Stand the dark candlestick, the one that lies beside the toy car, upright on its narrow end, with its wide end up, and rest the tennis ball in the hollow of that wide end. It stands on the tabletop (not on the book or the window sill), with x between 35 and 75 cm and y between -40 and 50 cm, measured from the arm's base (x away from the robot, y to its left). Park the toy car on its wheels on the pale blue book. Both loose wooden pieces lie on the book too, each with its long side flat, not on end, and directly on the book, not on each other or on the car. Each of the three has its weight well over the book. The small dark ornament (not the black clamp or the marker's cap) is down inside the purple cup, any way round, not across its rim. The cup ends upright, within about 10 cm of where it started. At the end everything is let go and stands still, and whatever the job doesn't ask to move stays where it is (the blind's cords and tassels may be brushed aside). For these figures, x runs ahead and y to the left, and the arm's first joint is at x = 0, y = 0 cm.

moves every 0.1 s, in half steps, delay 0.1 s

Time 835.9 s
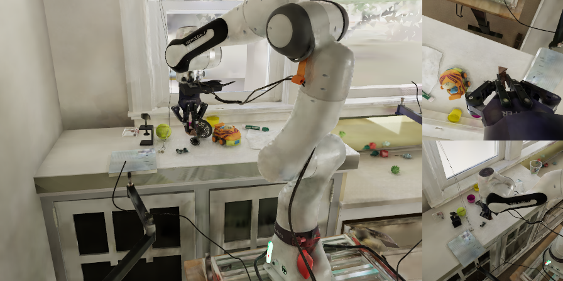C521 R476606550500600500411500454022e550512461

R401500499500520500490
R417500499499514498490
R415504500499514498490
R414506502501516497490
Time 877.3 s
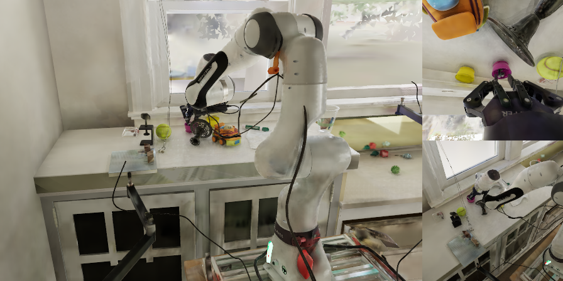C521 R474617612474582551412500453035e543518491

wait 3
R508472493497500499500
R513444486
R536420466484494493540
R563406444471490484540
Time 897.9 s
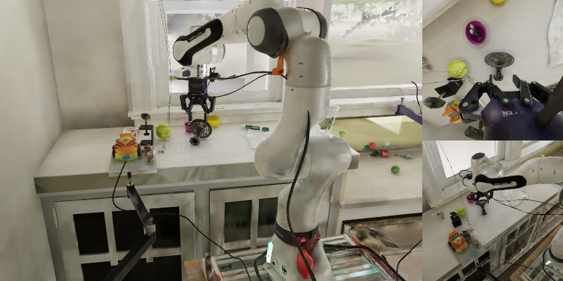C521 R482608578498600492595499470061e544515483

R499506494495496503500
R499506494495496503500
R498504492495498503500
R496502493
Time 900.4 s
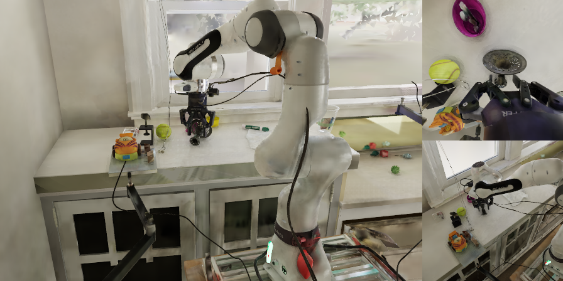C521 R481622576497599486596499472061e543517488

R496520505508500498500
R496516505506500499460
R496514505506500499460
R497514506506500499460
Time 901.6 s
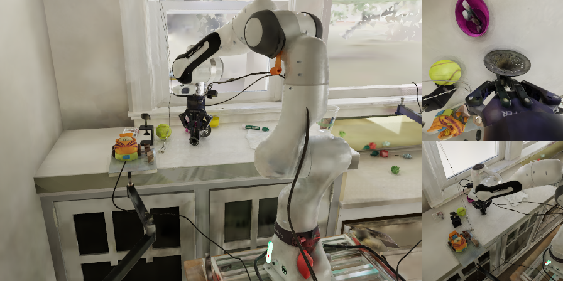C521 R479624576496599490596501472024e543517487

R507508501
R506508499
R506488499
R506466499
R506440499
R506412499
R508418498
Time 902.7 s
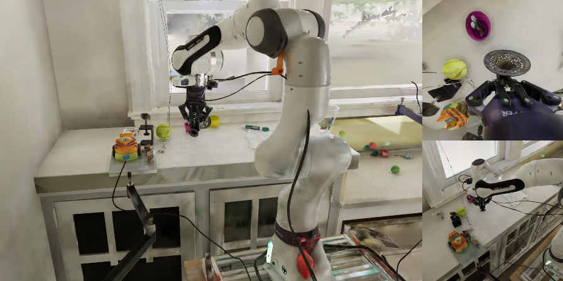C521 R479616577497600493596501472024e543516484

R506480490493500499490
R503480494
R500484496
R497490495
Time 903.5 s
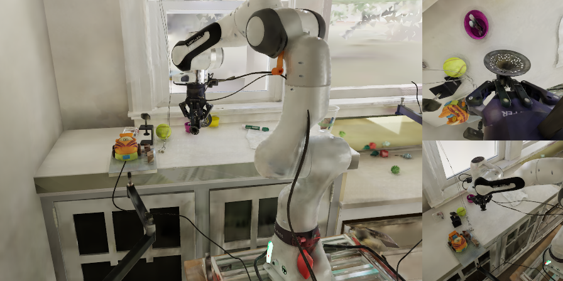C521 R480613576497599490596500472024e543516484

hold
hold
hold
hold
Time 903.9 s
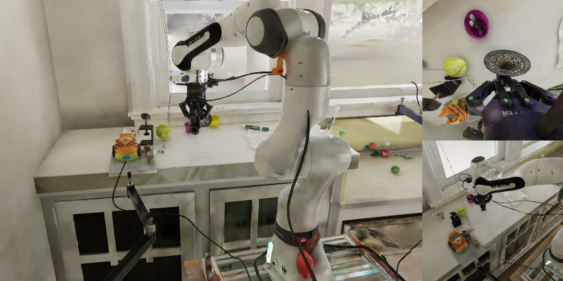C521 R480613576497599489596500472024e543516483

R509502504511504496490
R518502508521506493490
R529502516537512488490
R541500520550516483490
R546500520555518480490
R547498517557518479490
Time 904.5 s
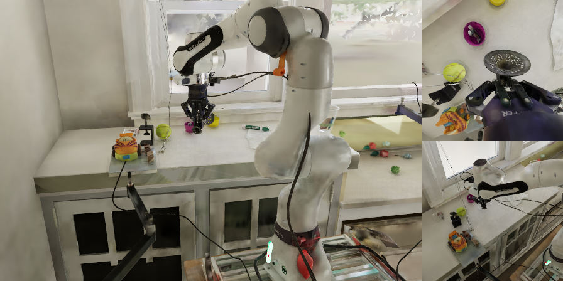C521 R483613579501600503595500468024e544514479

R546498516558518477490
R544498517558518477490
R540498519556518478490
R539498520557516479490
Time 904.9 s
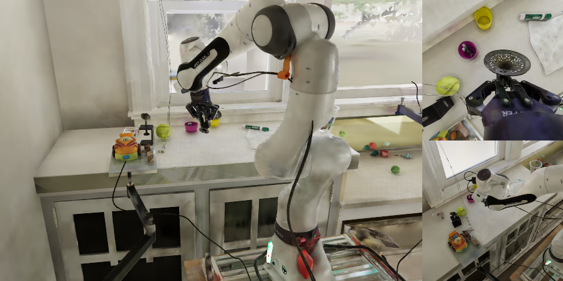C521 R490613582515595527591497459024e545513470

R538496522556516478490
R538496522556514478490
R533496523554514479490
R532496524554514477490
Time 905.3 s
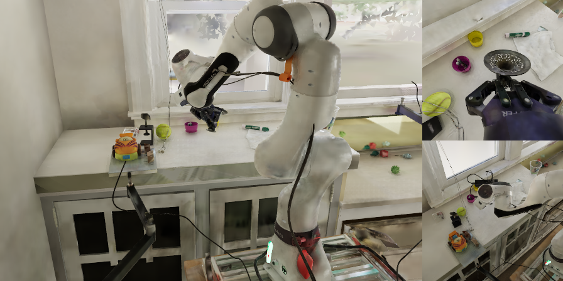C521 R497613584530583548587497451024e544512467

R532498524553514475490
R529498523552514473490
R524508526552514473490
R518516529550512474490
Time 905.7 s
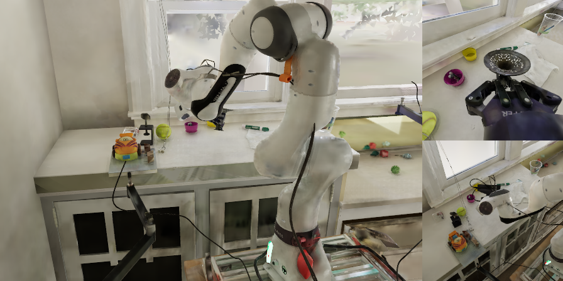C521 R505612586546563562582496443024e543513468

R506532527538508481490
R493544525526504490490
R485544522519500496490
R478536522516498500490
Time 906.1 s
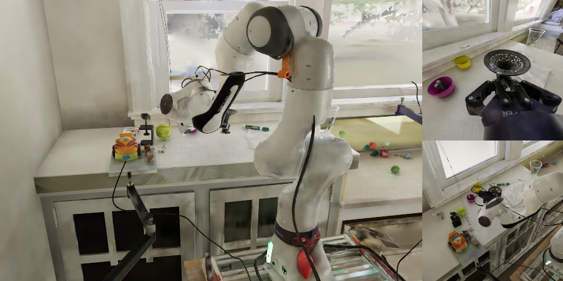C521 R510616587557546568578496437024e541514476

R473528522513498502490
R471522518513496502490
R470520519512496500490
R470522517512496500490
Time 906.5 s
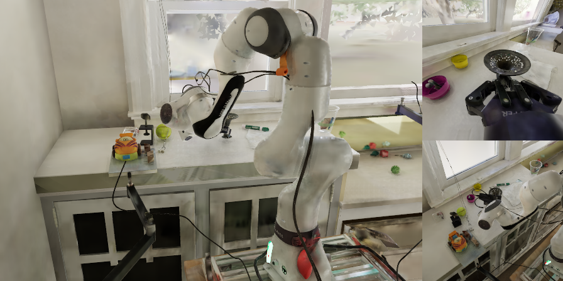C521 R512621588560542568576496436024e540516482

R470524517510496501490
R468518516509494504490
R468512516509494504490
R468506516509494504490
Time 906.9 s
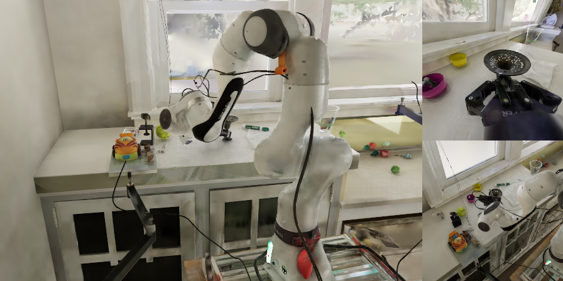C521 R512623588561541568576496435024e540517485

R468502516507494505490
R468502516507494505490
R469502515507494505490
R475504512506494503490
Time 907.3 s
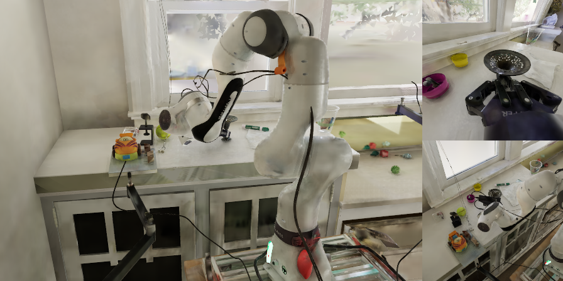C521 R510623589560540569576497435024e539517486

R483504507
R493504504
hold
hold
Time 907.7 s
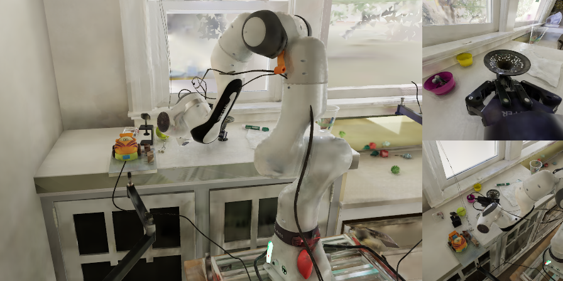C521 R508624590558539572578500437024e539518488

hold
hold
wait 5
R502498499500500500537
R502498499500500500537
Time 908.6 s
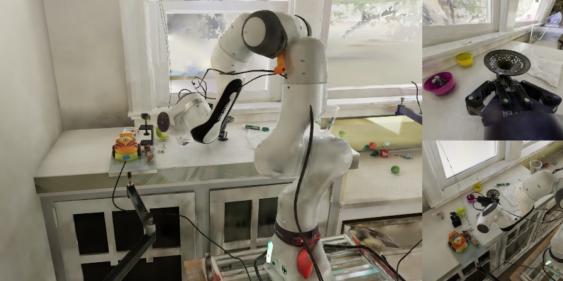C521 R508624590558539572578500437024e539518488

R501498497500500500536
R501498497500500500527
R499498498500500500518
R501498497500500500508
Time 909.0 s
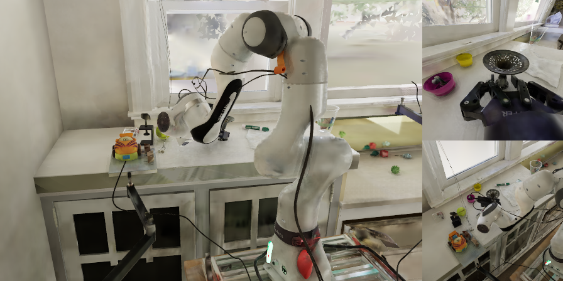C521 R508624590558539572578500437056e539518488

hold
hold
R485486477
R467474457
R465474451
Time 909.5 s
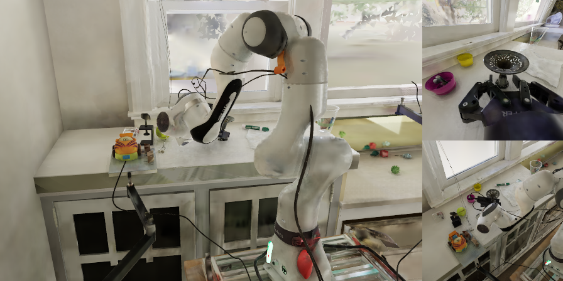C521 R507623590558539572578500437060e539518488

R459468438497502502500
R455464431494504501500
R451460424494506501500
R462468441494506501500
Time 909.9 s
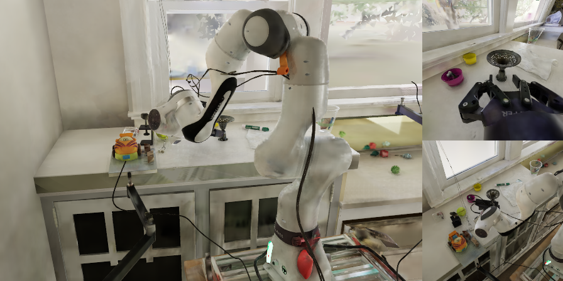C521 R500619582557540572578501437060e538517483

R453468449486514508528
R445468455477524515528
R437468465470530524525
R428470469466534529515
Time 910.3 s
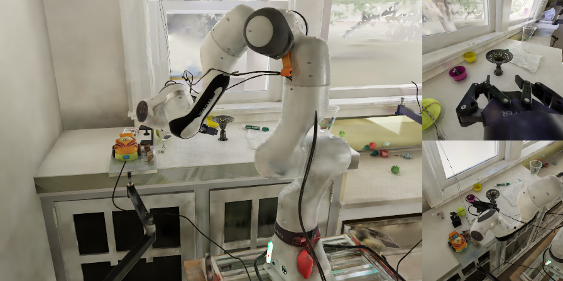C521 R494614574560545566573502432077e537516479

R428476474465534531506
R426484475464534534500
R425492476465534536500
R425494476465534536500
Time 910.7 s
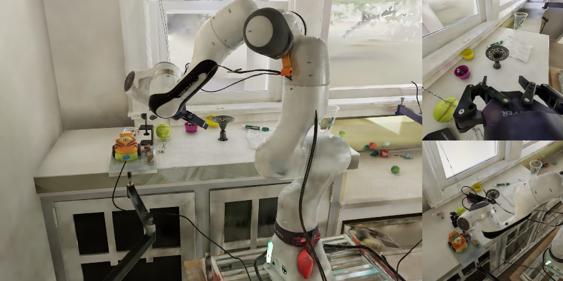C521 R485607570561562550561504421088e536516480

R422494475466534537500
R422492475467534539500
R420490476470534540500
R423488477472536541500
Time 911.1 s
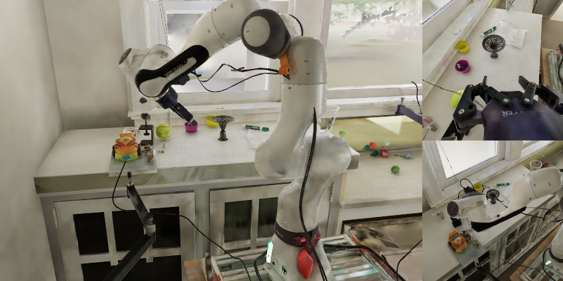C521 R476604567554578532547504412088e536517484

R424488479475538541500
R425490480476538543500
R425490485478538542500
R424490492479536544500
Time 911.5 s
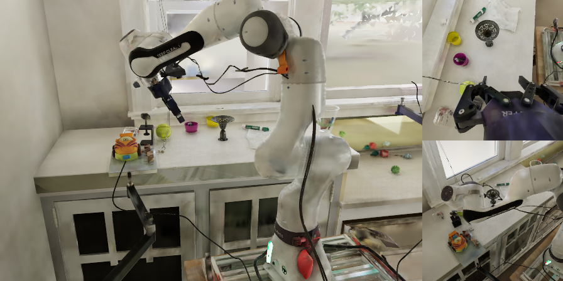C521 R466601563542589517531503405088e535518487

R422492500484536546500
R418496509485536547500
R416500526490538547500
R415506541491538549500
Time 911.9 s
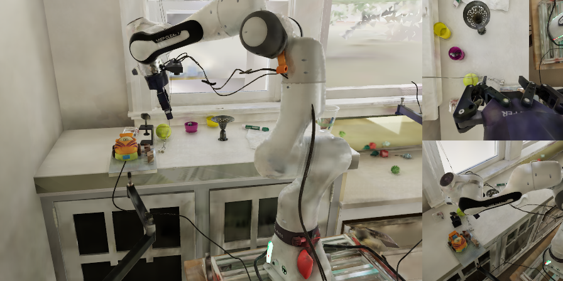C521 R457598562525597506514502401088e536519489

R426516564493532541500
R440526582493526536500
R450530586493522529500
R462538592492516523500
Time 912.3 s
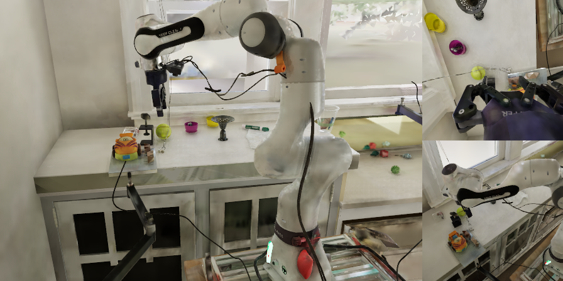C521 R449598570508600503499503400088e537521493

R472542594493510516500
R478544595494506510500
R481538580497502506500
R482546565
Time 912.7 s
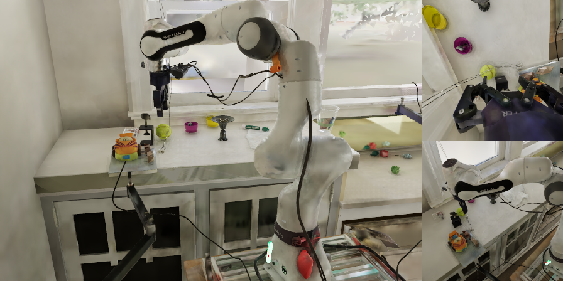C521 R448602581502600501492501400088e536525501

R482550549
R484550541
R486548536
R486544533
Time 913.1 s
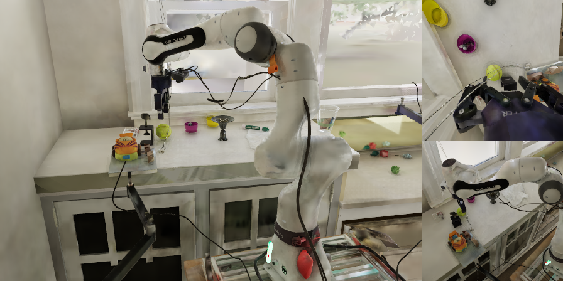C521 R448607587501600499492500400088e535529507

R489540529
R489536529
R491534528
R491534528
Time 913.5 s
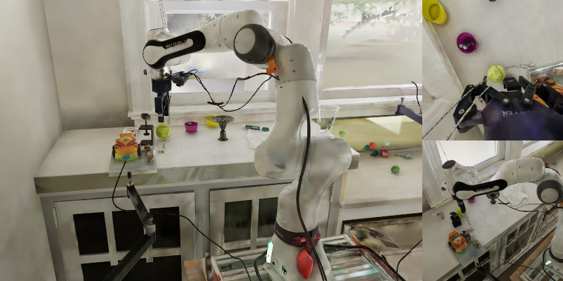C521 R448611588501600499492499400088e535530509

R491534528
R489530525
R489526522
R488522520
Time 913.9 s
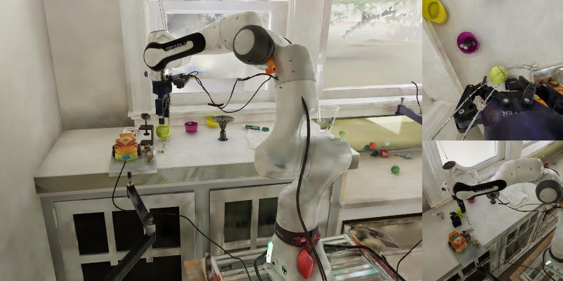C521 R448613590501600499491499400088e535531510

R489518518
R489518518
R489518518
R490518515
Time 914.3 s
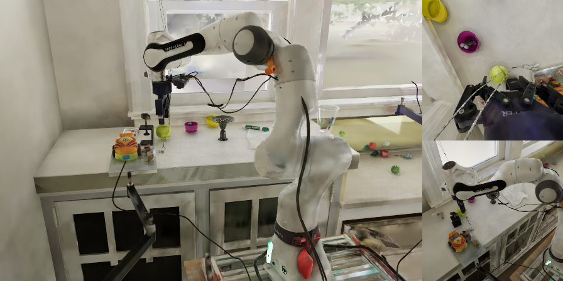C521 R447613590501600500492500400088e534531510

R492514511
R497506506
hold
R502496499
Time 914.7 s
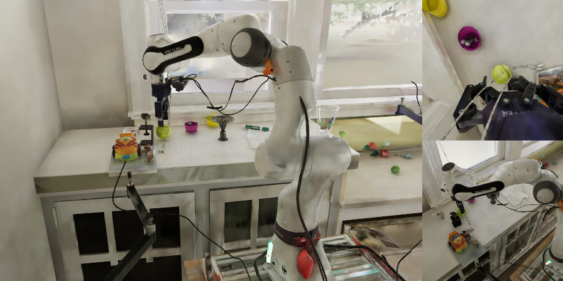C521 R446616592500600500493500400088e533533512

R502496499
R503498496
R503498496
R503498496
R503498496
R503498496
R503498496
R503498496
R504524495
R504552495
R504564495
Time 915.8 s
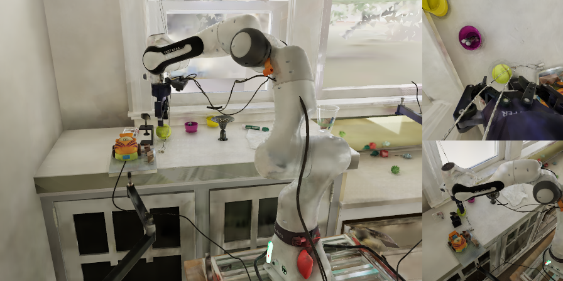C521 R446616592500600500494500400088e533533512

R504566500
R503552501
R501538502
R499526503
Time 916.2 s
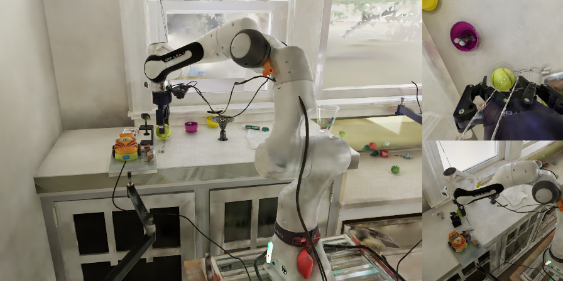C521 R447624592501600499494499400088e533534513

R497518504
R497514504
R497512504
R497512504501502502460
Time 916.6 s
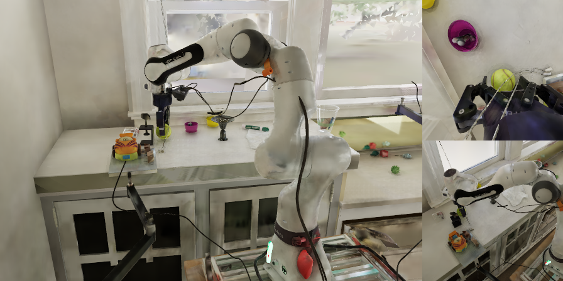C521 R447625591501600499494499400088e533534513

R497512504501502502460
R497512504501502502460
R499512503501502502460
R498508501500502500460
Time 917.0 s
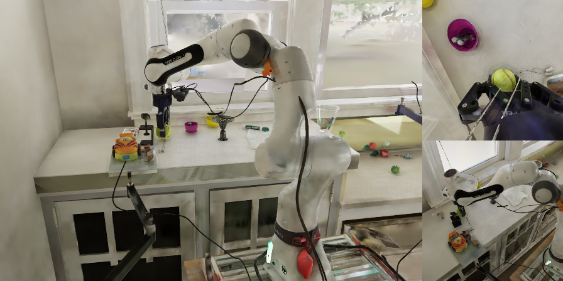C521 R447626592500600500494500400063e533534513

R498508501500502500460
R498508501500502500460
R498508501500502500460
R498508501
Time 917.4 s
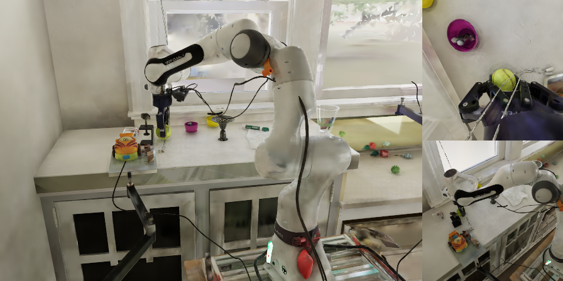C521 R447626592500600500494500400060e533534513

R498506501
R498506501
R498506501
R498476501
R498444501
R498406501
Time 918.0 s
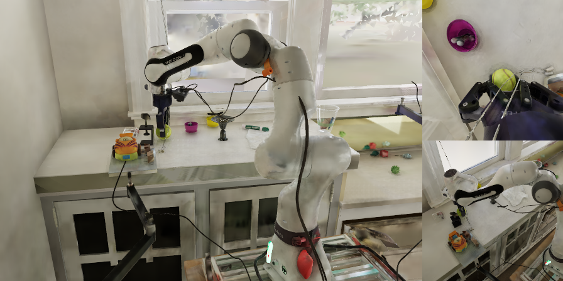C521 R447626592500600500493500400060e533534513

R501370497
R503384489
R504410482
R503444477493496499490
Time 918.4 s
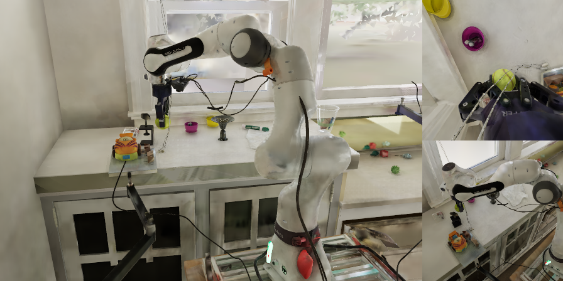C521 R446615595500600503492503400060e533533512

R502466476491496500490
R504472475491496500490
R504472475491496500490
R504472479493496499490
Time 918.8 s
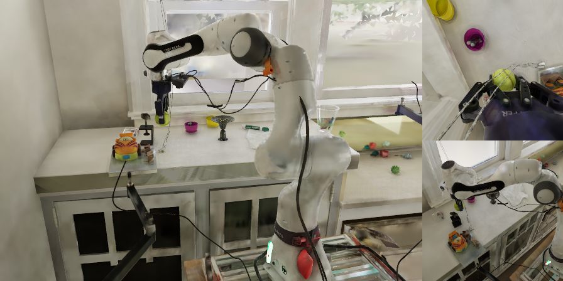C521 R446612594500600502492502400060e533532511

R505476484
R504484491
R503496496
hold
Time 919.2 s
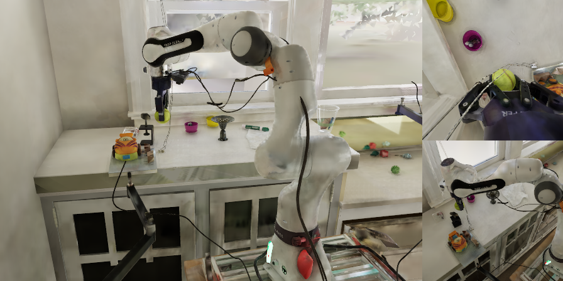C521 R447609592500600500493500400060e533531510

R501506502
R501506502
R501506502
R501506502
R501506502
R501506502
R499504503
R499504503
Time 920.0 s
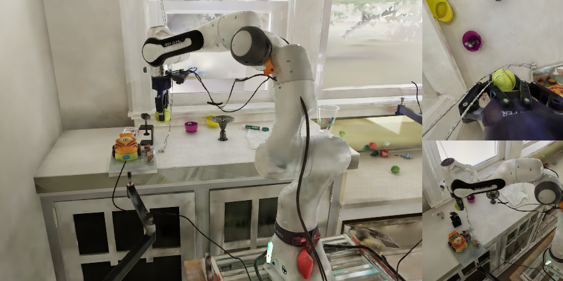C521 R447609592500600500494500400060e533531510

R499502503
hold
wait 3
R496474481
R495448462
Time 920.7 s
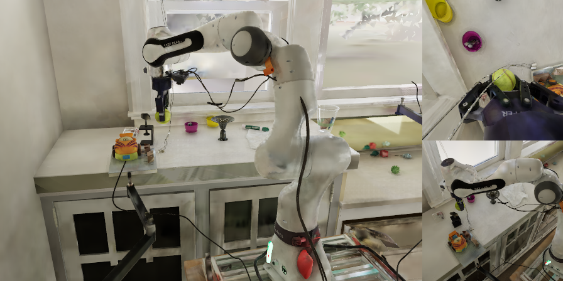C521 R447609592500600499494499400060e533531509

R500418431
R511396405
R542408399
R571432403
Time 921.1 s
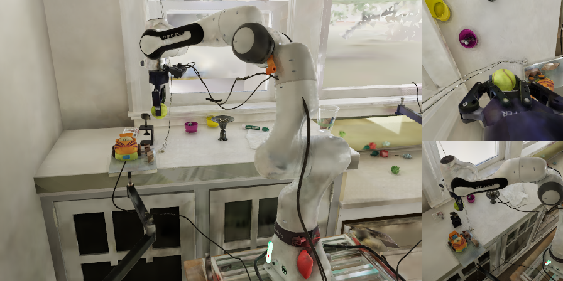C521 R444600585498600499494499400060e534527504

R586460417502502495490
R604484448502502495490
R609496478
R610502500
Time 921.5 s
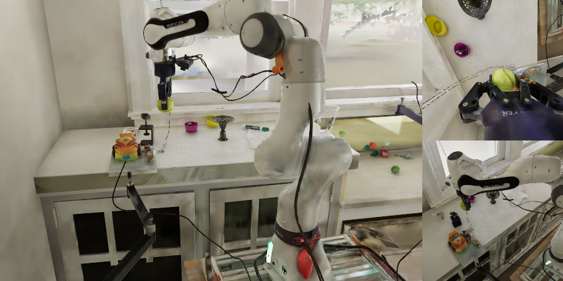C521 R454593575499600498493498400060e539519492

R609504514
R606504521
R601502524
R599500525
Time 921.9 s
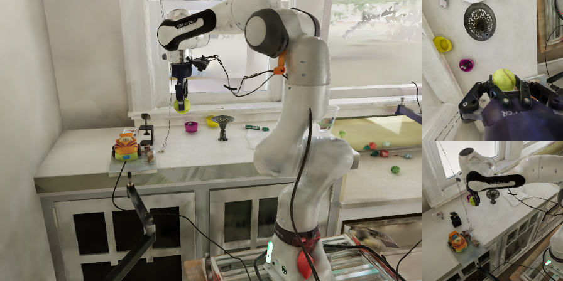C521 R470594578500600498493498400060e542516485

R594498525
R593498523
R592500524
R591504523
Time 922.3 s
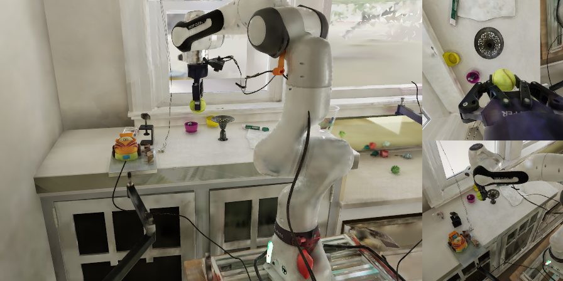C521 R485596583500600498492498400060e544515482

R583504522
R561502514
R549504509
R538506506
